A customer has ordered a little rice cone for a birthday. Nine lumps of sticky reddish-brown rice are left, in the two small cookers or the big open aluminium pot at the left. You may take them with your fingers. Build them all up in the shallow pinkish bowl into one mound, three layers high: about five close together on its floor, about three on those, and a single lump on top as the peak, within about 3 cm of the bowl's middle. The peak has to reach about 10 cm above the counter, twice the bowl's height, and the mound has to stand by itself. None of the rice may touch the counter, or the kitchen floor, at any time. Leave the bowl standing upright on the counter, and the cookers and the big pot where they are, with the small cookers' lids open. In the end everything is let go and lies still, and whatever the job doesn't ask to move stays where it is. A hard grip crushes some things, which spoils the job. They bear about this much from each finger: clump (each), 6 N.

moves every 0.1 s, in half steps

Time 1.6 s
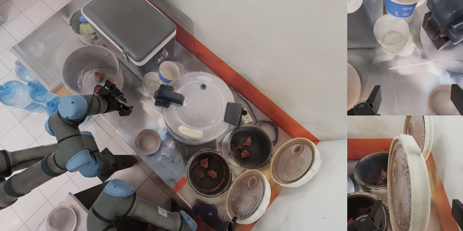C578 R572698181562553558569498428087 L443704312532589534572501430087

R504490504 L508502491499504501465
R510482507 L518502484500510503465
R514476511 L525504477500514503466
R514474511 L525502480500514503482
R513472512 L522502480499512504500
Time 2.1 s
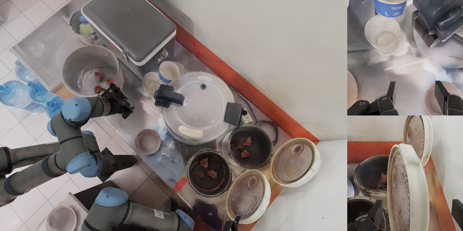C578 R574694183562553558569498428087 L447705308532589531566502425053

R514472511 L522504480499512504500
R514472511 L523502478500512503500
R514472511 L523504478500514503500
R514472511 L523504478500514503500
R513476510 L519504483499510504500
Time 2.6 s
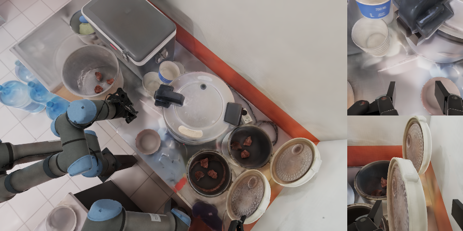C578 R578688185562553558569498428087 L452705303533590527558503419053

R513476510 L519502483500508503500
R512476511 L521502481500508503500
R513472512 L522502480500510503500
R514472511 L522504480500510503500
R514472511 L524502481500510503500
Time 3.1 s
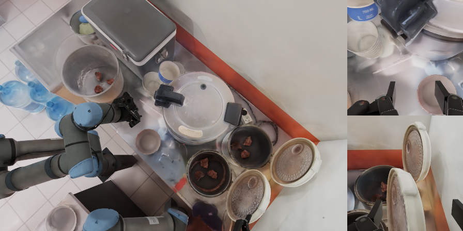C578 R581682188562553558569498428087 L457706299533591525552504415053

R514472511 L524502481500510503500
R514472511 L524504481500510503500
R514474511 L522502480500510503500
R514474511 L523502478500510503500
R514472511 L523502478499512504500
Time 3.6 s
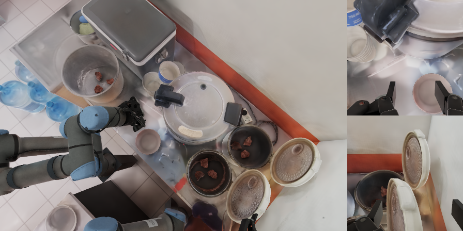C578 R584676190562553558569498428087 L462707294532592522545505411053

R514472511 L523504478500512503500
R514472511 L523504478500512503500
R513472512 L525504477500510503500
R516472512 L526502478499510504500
R516472512 L526502478497510503500
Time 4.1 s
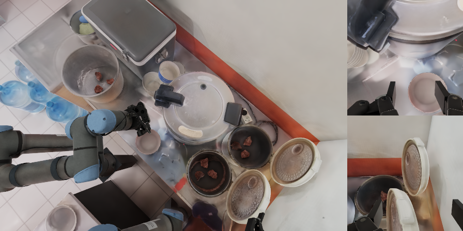C578 R587670193562553558569498428087 L467708289532593518537506407053

R512478508 L518502484499508501500
R507484507 L518502484500510500500
R506488506 L521500481501510501500
R507486507 L526502478500512503500
R509484505 L526502478499510504500
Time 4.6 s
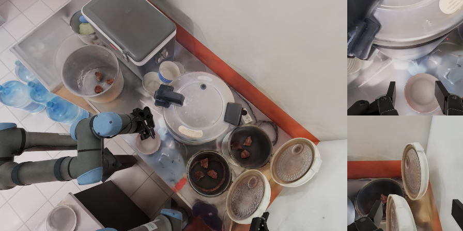C578 R589666194562553558569498428087 L472709285532594516529506404053

R509484505 L526504478500512503500
R509484505 L525504477500510503500
R507486507 L525502477500512503500
R506488506 L518502484500508503500
R503494503 L519502483500508503500
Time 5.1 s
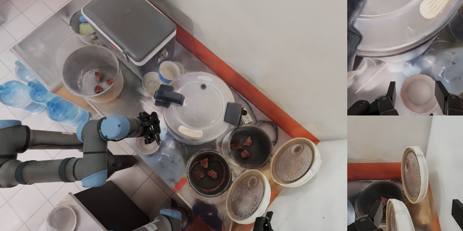C578 R591663195562553558569498428087 L477709280530594513521507402053

L521502481500508503500
L526502478500512503500
L523502478500512503500
L525502477499512501500
L525502477499510501500
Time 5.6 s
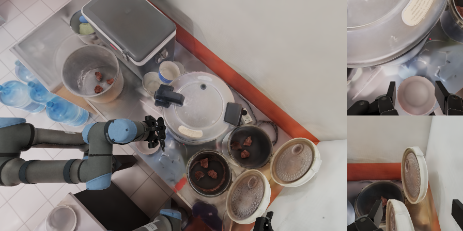C578 R591663195562553558569498428087 L482710275529595510513507401053

L526502478500510503500
L521502484500508503500
L519502483500508503500
L521502481499510501500
L525502477500512503500
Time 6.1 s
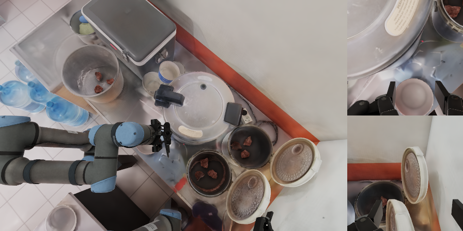C578 R591663195562553558569498428087 L487711271528596508505507400053

L526502478500512503500
L525502477500510503500
L523502478500510503500
L525502477500512503500
L519502483499510501500
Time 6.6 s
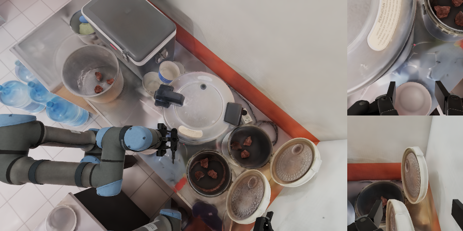C578 R591663195562553558569498428087 L492712265526596505496507400053

L519502483499508501500
L522500482499508501500
L526502478500510503500
L525502477500512503500
L525504477500512503500
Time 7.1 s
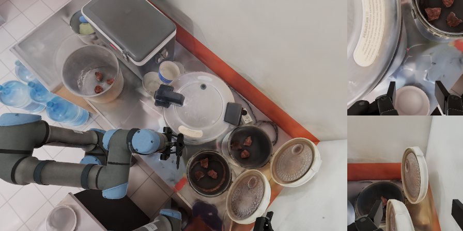C578 R591663195562553558569498428087 L497713261525597503488506401053

L523502478499512504500
L523504478499510504500
L519502483500508503500
L518502484501508501500
L517500485500508500500
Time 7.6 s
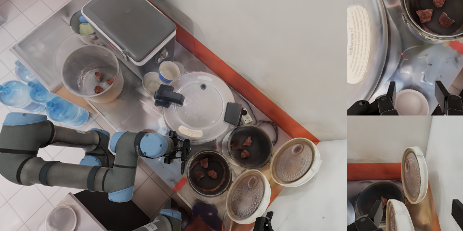C578 R591663195562553558569498428087 L501713257522597501481505402053

L517500485499508501500
L515500487499506501500
L515500487
L514502488501504501500
L512502490501506501500
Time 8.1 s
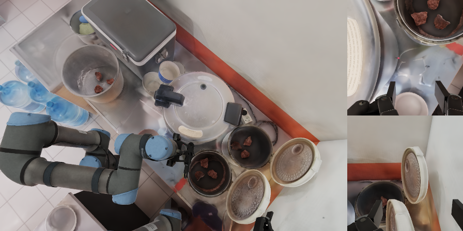C578 R591663195562553558569498428087 L504714254521598500477505403053

L511500491499506501500
L508500491
L508500494499502501500
L507502496
L508500494501504501500
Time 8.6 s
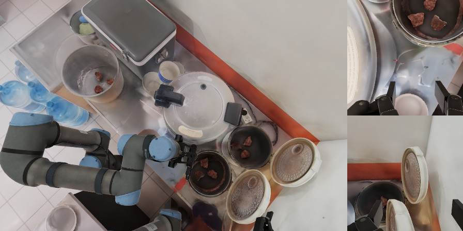C578 R591663195562553558569498428087 L506714252520598499474504404053

L507500493
L507500496
L506500497500502500500
L506500497
L507498496
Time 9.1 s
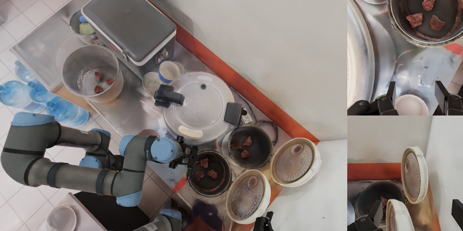C578 R591663195562553558569498428087 L507714251520598499472504404053

L507500496500502500500
L507500496
L506500494500504500500
L506498494
L507498496
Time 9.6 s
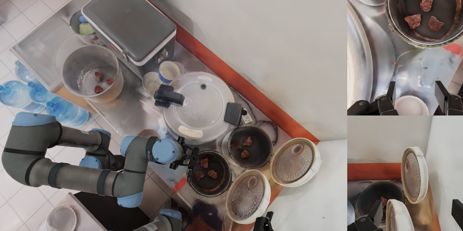C578 R591663195562553558569498428087 L508714250520598498470504405053

L507500496
L507500496499502501500
L504500496
hold
hold
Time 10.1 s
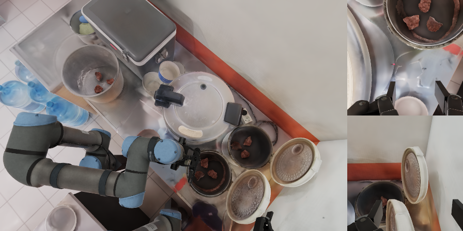C578 R591663195562553558569498428087 L509714250519598498469504405053

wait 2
L515508495500502500500
L553536479500508500500
L603576455499518501500
L643620434499526501500
L662656419497530503500
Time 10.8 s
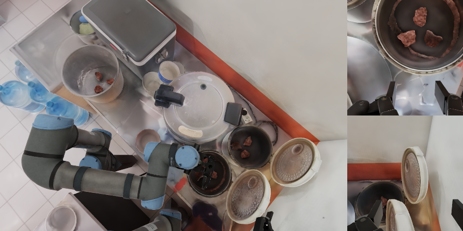C578 R591663195562553558569498428087 L528730241518598495458503409053

L660684412497532503500
L645694411497532503500
L617688421497530503500
L585658434499524501500
L550606459499516501500
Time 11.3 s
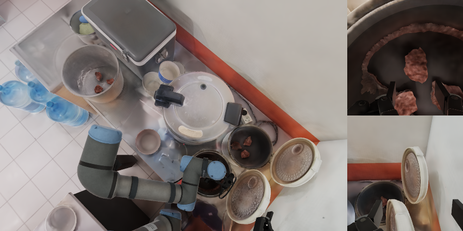C578 R591663195562553558569498428087 L555770224514598489439500421053

L522546480500506500500
L507510496
hold
hold
hold
L506524494
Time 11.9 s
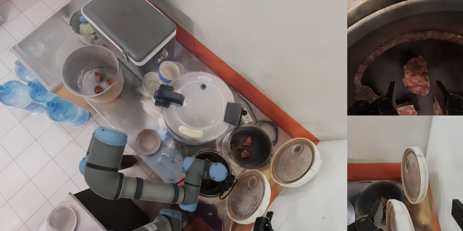C578 R591663195562553558569498428087 L557774222514598489438500422053

L511570486
L508592483
L503562489
L498520496
hold
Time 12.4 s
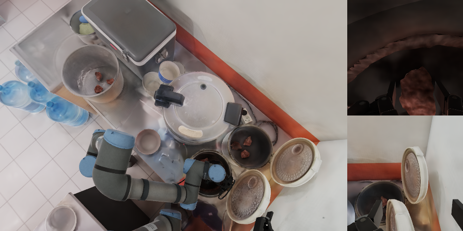C578 R591663195562553558569498428087 L559786220514598489438500422053

hold
hold
L499502501500500500478
L499502501500500500478
L499500501500500500479
L500500500500500500494
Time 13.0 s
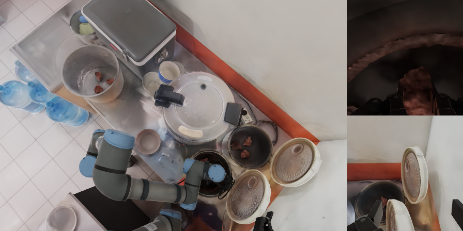C578 R591663195562553558569498428087 L559786220514598489438500422031

hold
hold
L499484501
L497468503
L489436509500494500500
L483414512500486497500
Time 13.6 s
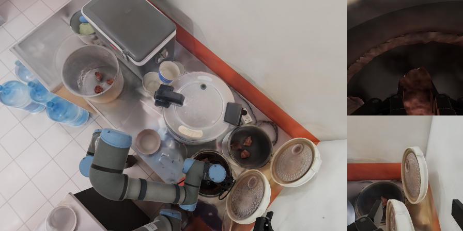C578 R591663195562553558569498428087 L557780221513599490440500420031

L467396521500472494500
L457394525500464494500
L439398530500460494500
L434404531500460494500
L422412533498460493500
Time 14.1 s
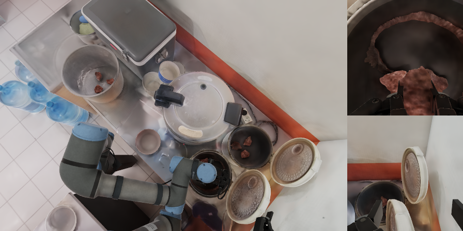C578 R591663195562553558569498428087 L545757227520598494465502406031

L420416532498460493500
L413420531500460494500
L412422529500460494500
L409424524500460494500
L409424518498458493500
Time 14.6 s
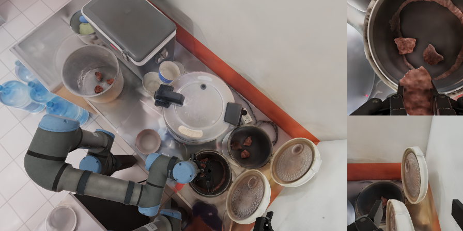C578 R591663195562553558569498428087 L525739234525597502497502400031

L444452510498474496500
L476480505499490499500
hold
hold
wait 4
L492504506500496500500
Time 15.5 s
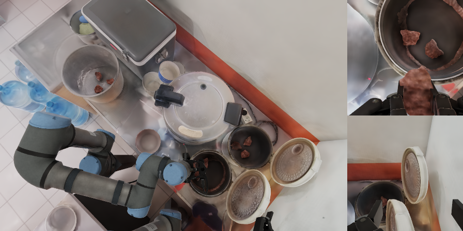C578 R591663195562553558569498428087 L520735235526597503505502400031

L467518521499488501500
L428542542497474503500
L390564561496462504500
L363584574496452504500
L342600582496446504500
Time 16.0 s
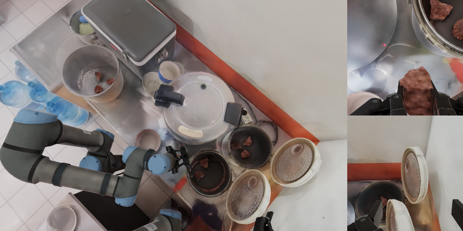C578 R591663195562553558569498428087 L498748246521598507530500405031

L330614581496442504500
L324622578496442504500
L331624571496444504500
L342620562497448503500
L365608549500454503500
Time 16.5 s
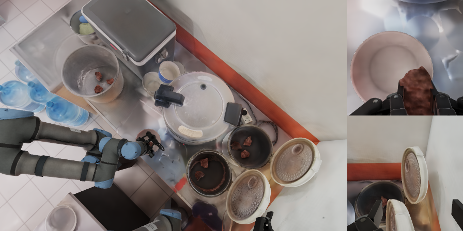C578 R591663195562553558569498428087 L460776263513598512569499427031

L396586537501464501500
L437554523500478500500
L473522511500490500500
L493504502
hold
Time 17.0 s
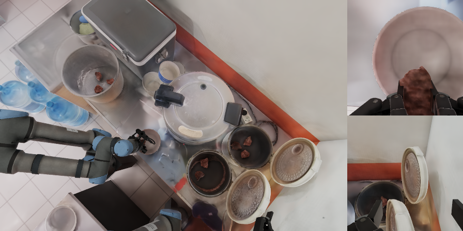C578 R591663195562553558569498428087 L449785267511598514578500437031

hold
hold
hold
L504518498
L507556498500502500500
L503588500
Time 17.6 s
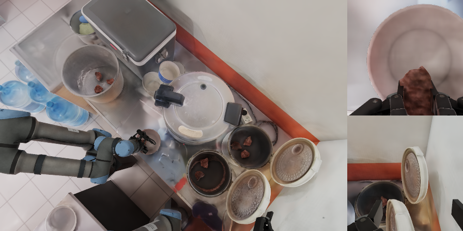C578 R591663195562553558569498428087 L450791267511598514577500437031

L494580500
L494542500
L497512500
hold
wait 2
L499500499499500499509
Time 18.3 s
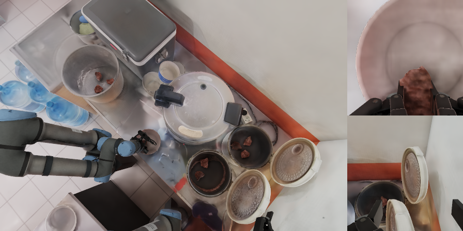C578 R591663195562553558569498428087 L449799267511598514577500436031

L499500499499500499509
L500500500500500500509
hold
L501484499
L501468496
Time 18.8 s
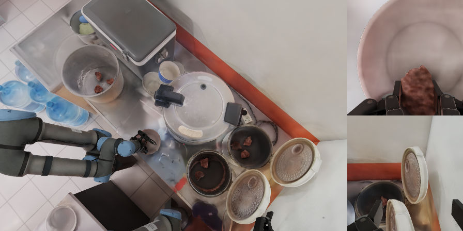C578 R591663195562553558569498428087 L449797266511598514577500437040

L512438487
L518420481499496499500
L539402468499492499518
L550402462500490500518
L567404453500490500517
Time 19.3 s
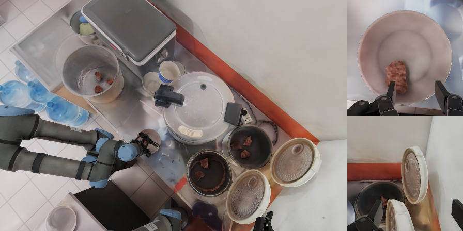C578 R591663195562553558569498428087 L456778260510599514580500440056

L572412453500488500505
L579418451500488500500
L582422451500488500500
L586424450500488500500
L588426451500488500500
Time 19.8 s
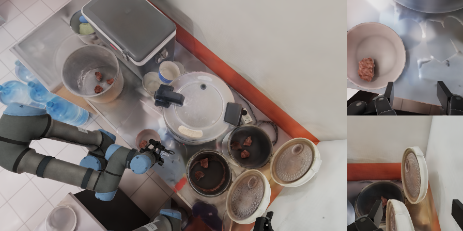C578 R591663195562553558569498428087 L475759249509599514586500448058

L589428452500488500500
L591430454500488500500
L592430455500488500500
L591430457500488500500
L591428459500490500500
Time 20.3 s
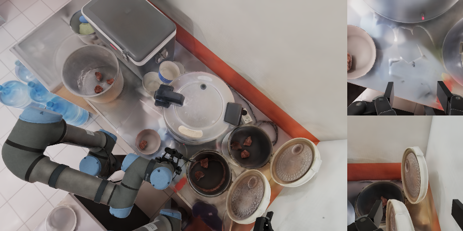C578 R591663195562553558569498428087 L496742239508599515590499457058

L592428461500488500500
L592426464500488500500
L591424465499488499500
L591422468500490500500
L591420471500488500500
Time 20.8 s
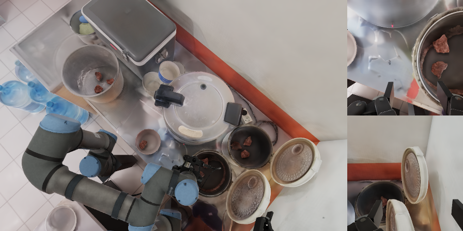C578 R591663195562553558569498428087 L517725230507599515594499465058

L558450483500492500500
L522480494
L499502501
hold
hold
L518528501500494500500
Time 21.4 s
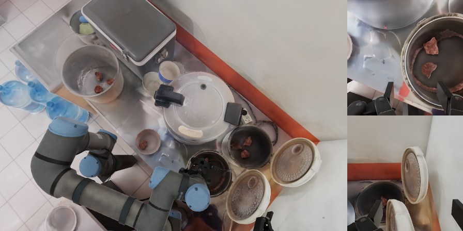C578 R591663195562553558569498428087 L523721229507599516595499468058

L565604504500480500500
L612700513500460503500
L627766526502450504500
L601766536502452504500
L560696532501466501500
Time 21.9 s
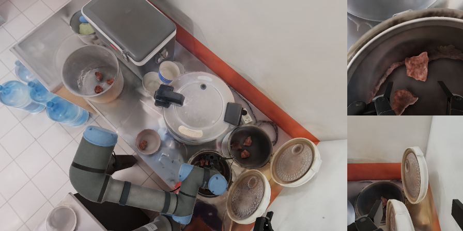C578 R591663195562553558569498428087 L545766233500599517600500498058

L525596518500484500500
L504526504
L499504501
hold
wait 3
L500526503
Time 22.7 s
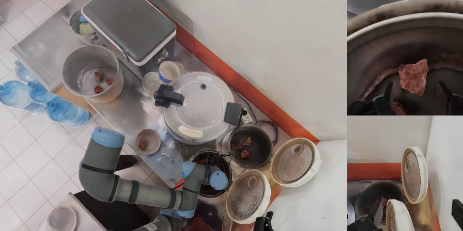C578 R591663195562553558569498428087 L547774235500599517600500502058

L500572514501502501500
L499590518501504501500
L499558513
L499518504
hold
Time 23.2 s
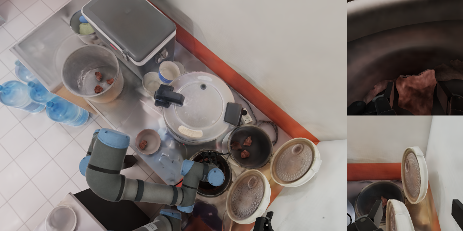C578 R591663195562553558569498428087 L546786237500598517600500500058

hold
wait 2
L500500500500500500479
L500500500500500500479
L500500500500500500480
L500500500500500500495
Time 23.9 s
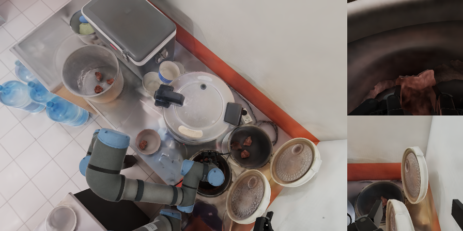C578 R591663195562553558569498428087 L546786237500598518600500500037

hold
hold
L500484497
L500468497
L498434490
L497412486500498497500
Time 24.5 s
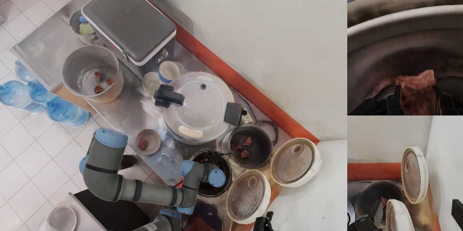C578 R591663195562553558569498428087 L546779237499598518600501500037

L485390478500494494500
L477384475500492494500
L457386473500492494500
L446394473500492494500
L427404478500492494500
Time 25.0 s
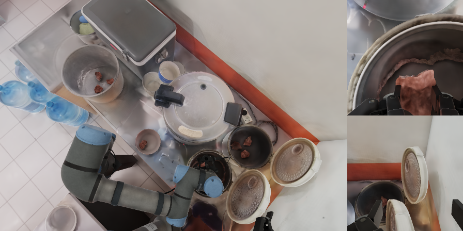C578 R591663195562553558569498428087 L537755231502598518600497506037

L420410482500492494500
L409416488500494494500
L406420491500494494500
L404424497500492494500
L404424500500492494500
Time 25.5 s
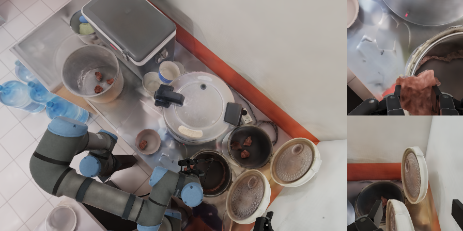C578 R591663195562553558569498428087 L517737229505598518599493512037

L402426501500492494500
L401426503501494496500
L438454502
L475480501
hold
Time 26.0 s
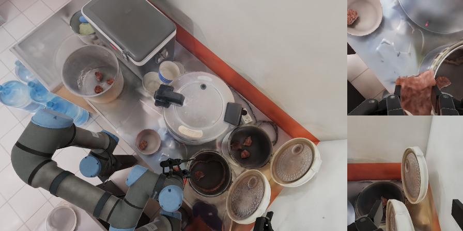C578 R591663195562553558569498428087 L502726230506598519598491516037

hold
L496508504500498500500
L485536522499492501500
L467574543499482501500
L447608565497474503500
L427634577497468506500
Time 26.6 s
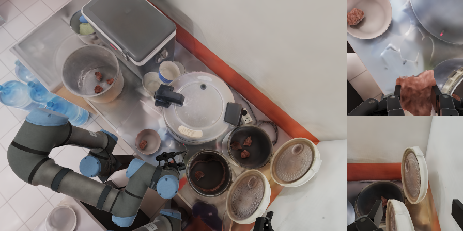C578 R591663195562553558569498428087 L495741238502598519596492527037

L407650586496466507500
L391656586496464507500
L378652582497464506500
L376638573497466506500
L386618560497470506500
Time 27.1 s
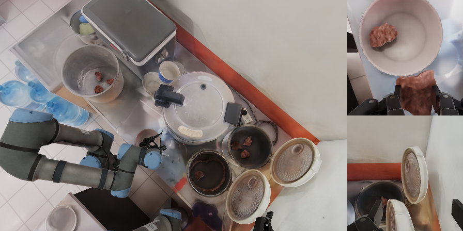C578 R591663195562553558569498428087 L469776257492598516585498553037

L408590542497476503500
L440556526499484501500
L473522511500494500500
L494504503
hold
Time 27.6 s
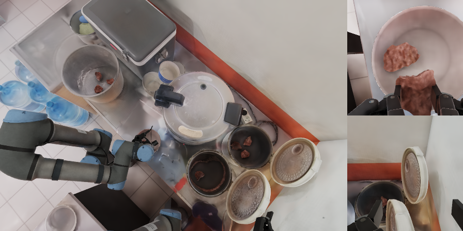C578 R591663195562553558569498428087 L459786261490598514580500560037

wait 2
L500516500
L497554500
L492586503
L487580505
L492540503
